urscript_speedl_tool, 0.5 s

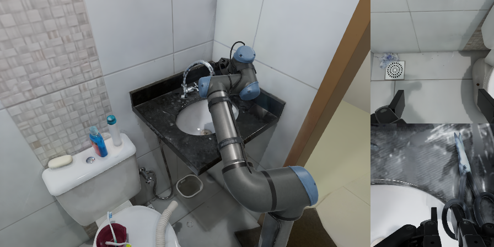R 181 685 947, -15 90 40, 89 -6 46, 20. L -580 771 186, -29 88 38, 80 0 60, 87. Camera 701, 0 68 74, 100 -1 0

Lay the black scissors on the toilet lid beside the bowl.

speedl(in_tool([0.000, 0.001, 0.002, 0.00, 0.00, 0.00]), a=5) # right
rq_move(254) # right
speedl(in_tool([0.000, 0.000, 0.000, 0.00, 0.00, 0.00]), a=5) # left
rq_move(0) # left
